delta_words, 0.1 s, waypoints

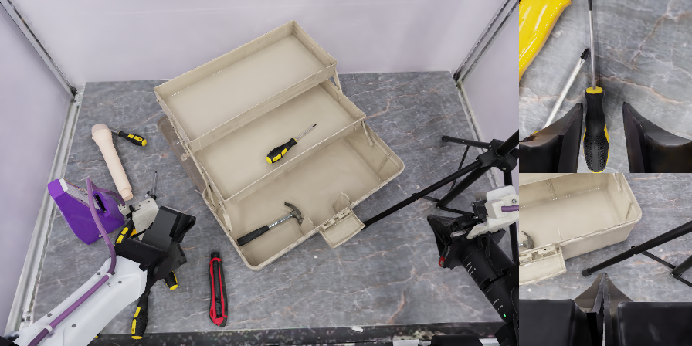R 294 596 211, -25 31 92, 96 0 27, 0. L -227 818 197, -29 87 39, 87 7 49, 34. Camera 842, -1 89 45, 100 1 0

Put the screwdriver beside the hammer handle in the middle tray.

R right 1 ccw 1 L left 4 down 7 near 6 tipnear 1 ccw 1 open 1
